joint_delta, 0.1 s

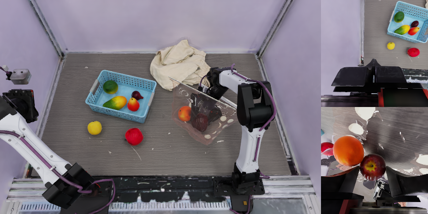R joints 9 119 83 -65 -28 4, 289 -176 48, -24 43 -87, -1 -90 -44, 88. L joints 49 64 86 -78 28 40, 190 434 301, 68 6 -73, 3 -100 -6, 0. Camera -181 16 943, 52 -1 -86, -1 -100 0

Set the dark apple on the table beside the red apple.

R500500500500500500471
